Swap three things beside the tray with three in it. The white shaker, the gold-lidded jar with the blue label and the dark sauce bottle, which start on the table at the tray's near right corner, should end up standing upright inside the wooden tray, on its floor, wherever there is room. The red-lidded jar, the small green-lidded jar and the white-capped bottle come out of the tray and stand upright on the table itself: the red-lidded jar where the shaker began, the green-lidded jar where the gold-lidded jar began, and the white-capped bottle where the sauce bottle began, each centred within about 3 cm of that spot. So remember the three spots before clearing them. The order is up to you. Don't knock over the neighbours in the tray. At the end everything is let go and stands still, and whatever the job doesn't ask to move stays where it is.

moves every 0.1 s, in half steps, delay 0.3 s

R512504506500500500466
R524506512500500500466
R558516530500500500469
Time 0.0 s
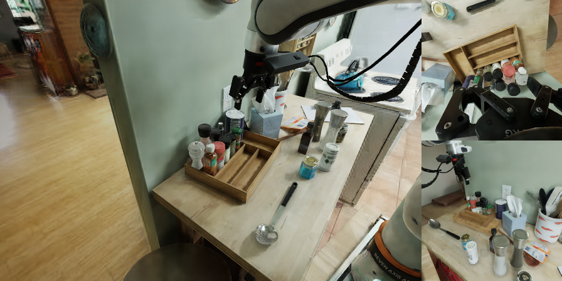C534 R531574406492599508419499441087e617494312

R590524546499498498479
R628530565499498498489
R651532576499496496500
R660532579499496496500
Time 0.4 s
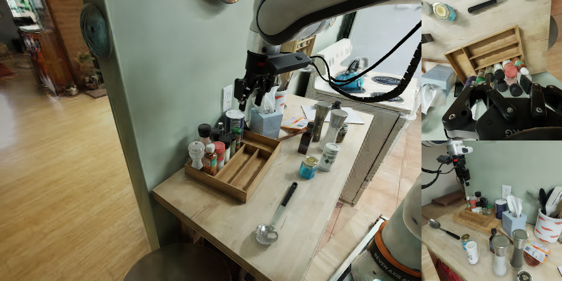C534 R534575408493599507418498442060e617494312

R662532578499494496500
R659534578498494494500
R656540580496494495500
R653548582495494494500
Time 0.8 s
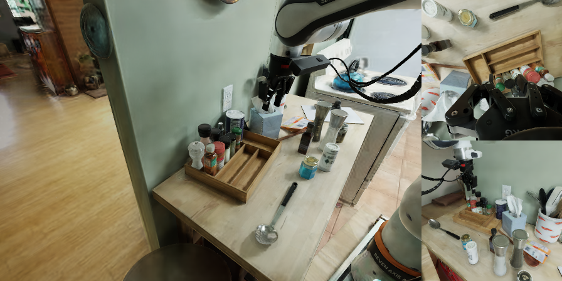C534 R556580420495600504418498443053e619494314

R650556585495494494500
R644562586497494492500
R637566588497494492500
R614564576500494493500
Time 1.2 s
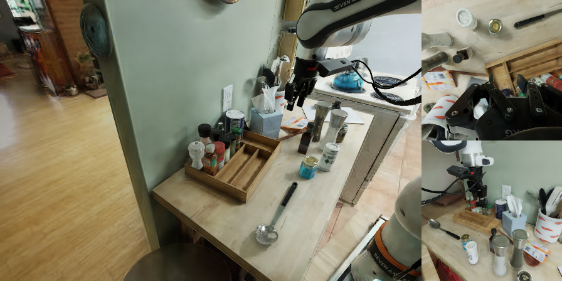C534 R580586430497600501419498442053e619493318

R592560567501494494500
R557548548502496496500
R529538533
R512520523
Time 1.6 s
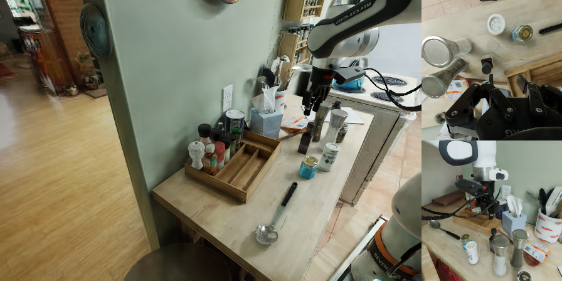C534 R600597440499600499419499441053e617494326

R504506516
R503496515
R502494513
R502494513
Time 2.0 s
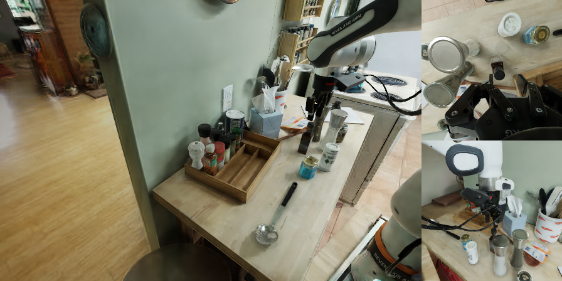C534 R605603443501600499419500441053e615494332

R504494512
R503496510
R503498508
R501500504
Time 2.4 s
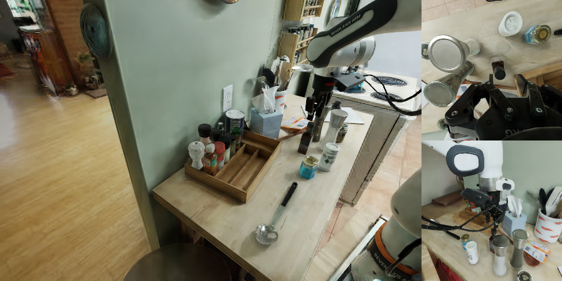C534 R605603444501600499420500441053e615494332

hold
hold
hold
hold
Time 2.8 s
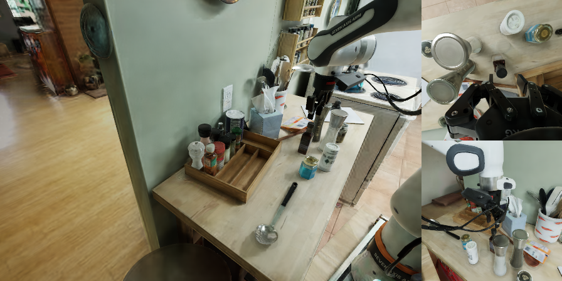C534 R606603445500600500420500440053e615494333

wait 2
R501514502
R501528504
R502546503
R503558500
R503558498
R503550493
R501536492
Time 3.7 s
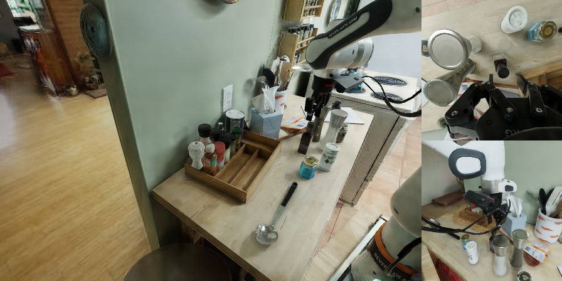C534 R606606446500600500420500440053e614495335

R500526490
R500514490500498500460
R500508490500498500460
R500504490501500502460
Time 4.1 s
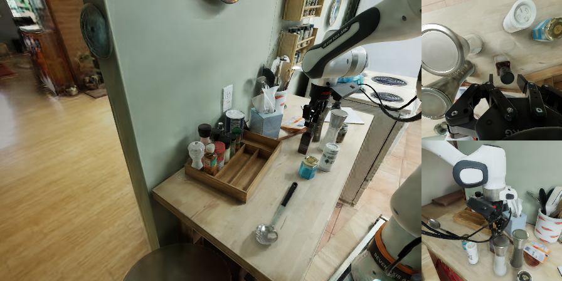C534 R606613447501600500420500440053e612496339

R500502490501500502460
R499502488501500502469
R499502488500500500472
R499492488500500500472
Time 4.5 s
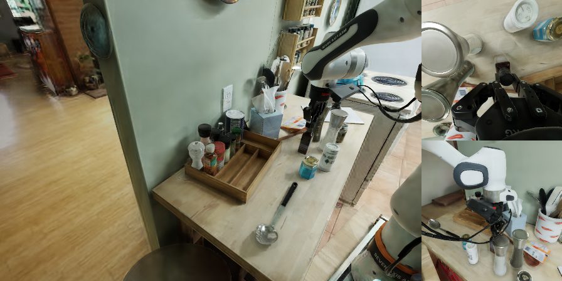C534 R606614447501600500420500440030e612496340

R499484488500500500472
R499460488
R500436490
R500428490
R502424489
R503440490
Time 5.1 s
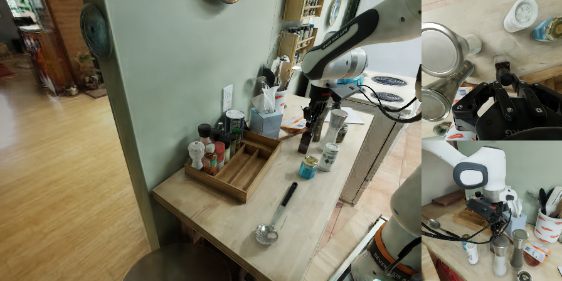C534 R606613447500600500420500440028e612496339

R507458493
R507472493
R508480494496500495490
R506480495496500495490
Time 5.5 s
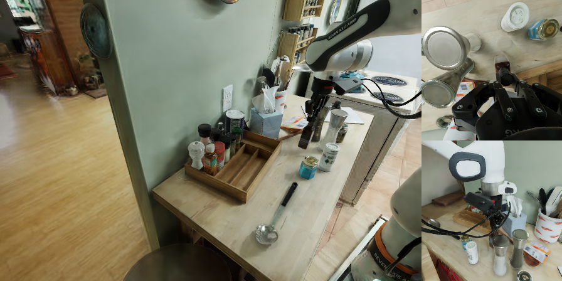C534 R605606446498600501420499440028e614495335

R506480495496500495490
R506480498
R504484499
R502490499
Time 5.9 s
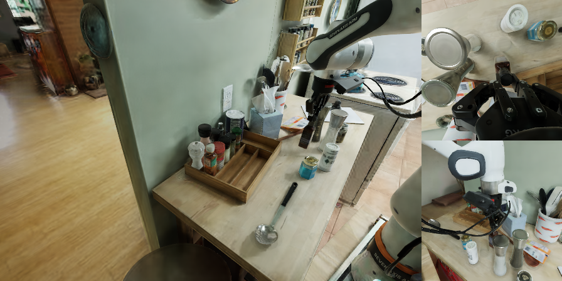C534 R605605446499600501421499439028e614495334

hold
hold
hold
hold
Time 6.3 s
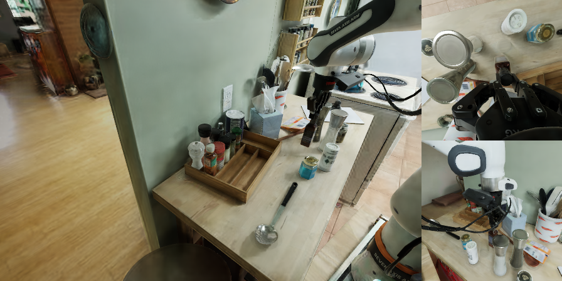C534 R606603446500600500421500439028e615494334

hold
hold
hold
hold
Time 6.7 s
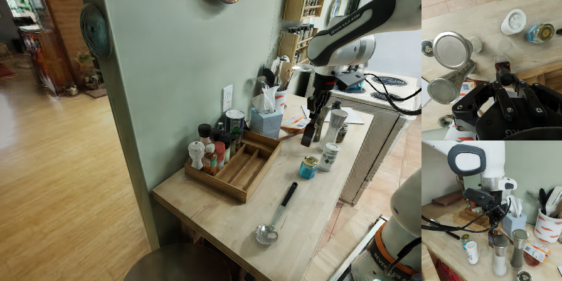C534 R606603446500600500420500440028e615494333

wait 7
R491500494
R482498486
R454490464
R431482441500498500490
R399468415501494502490
R380458394501490502490
R369452383502486503490
R368452375502482503490
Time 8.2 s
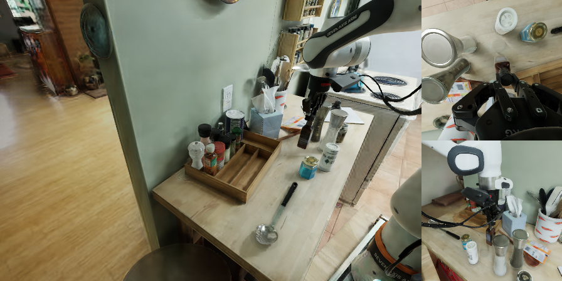C534 R599603442501600499420500439028e614494331

R371456376502480503490
R374462379502480503490
R373470382502480503490
R369474383501478504490
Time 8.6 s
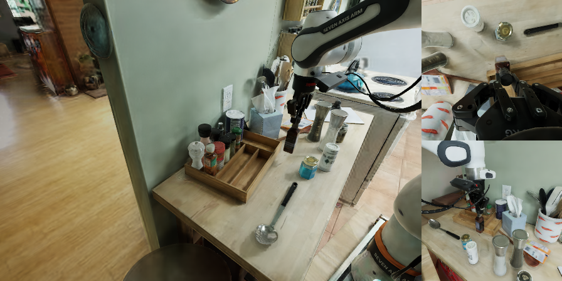C534 R581598429501600499424500435028e617493322

R366484382498480504490
R363490384496482505490
R366502389496486505490
R372512395496488505490
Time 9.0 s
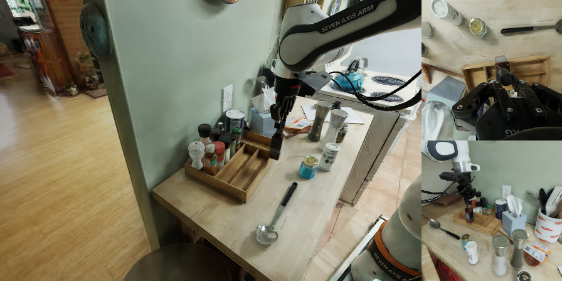C534 R559594410503600501433502426028e619494312

R389524410496492505490
R401534428497496507490
R428542455497498507490
R451548476497500507490
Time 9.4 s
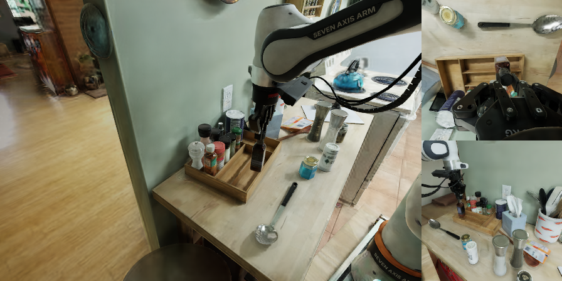C534 R539594394503600501440503420028e619494311

R469558491496500508490
R478566496496502508490
R482564496496502508490
R484558494497502507490
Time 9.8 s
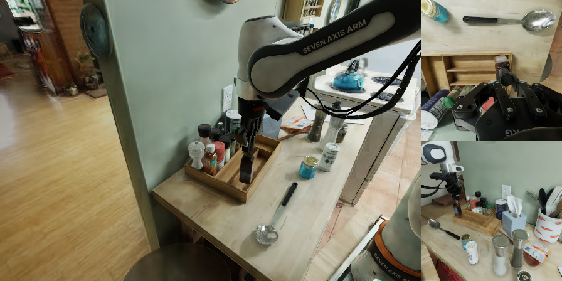C534 R531600386503600501441503419028e616494313

R484544494497500507490
R482532496497500507490
R482520496497500507490
R482514496499500508490
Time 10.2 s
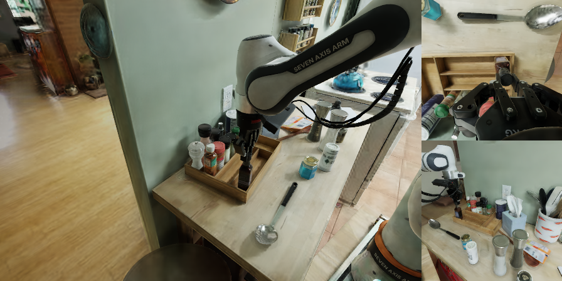C534 R530609387503600501441502419028e612493316

R489504495500500507490
R496500495499500506490
R496500495497500507490
R496498495497500507490
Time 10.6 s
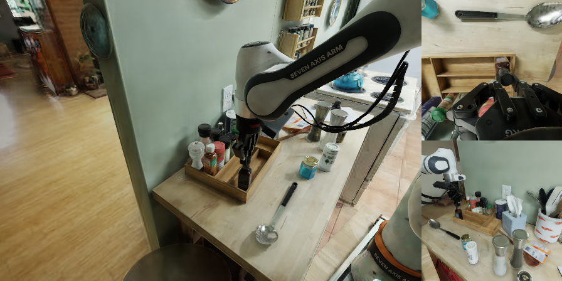C534 R530612387503600500441502419028e611493317

R496500495497500507490
R496498495497500507490
R496500495497500507490
R496498495499500506490
R496500495499500506490
R496500495
R498498497
R498500497
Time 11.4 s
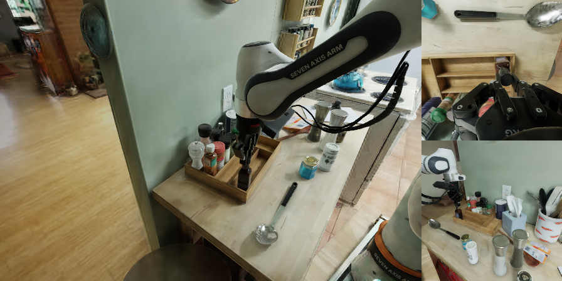C534 R530612387503600500440502420028e611493317

hold
hold
hold
hold
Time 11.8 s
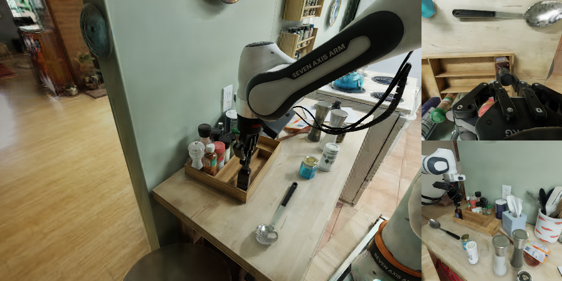C534 R530612386501600500440500420028e612493317

hold
hold
R500498500500500500524
R500498500500500500524
R500498500500500500524
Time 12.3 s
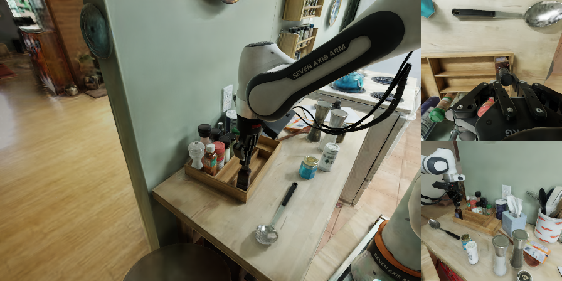C534 R530612386500600500441500419028e612493317

R501498502500500500516
R501486502500500500507
R501472502
R498452501
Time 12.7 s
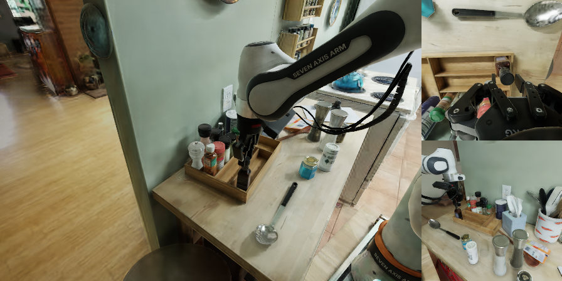C534 R529611386500600500441500419048e612493317

R496434501
R480424510
R464420521498502497500
R443430534496506495500
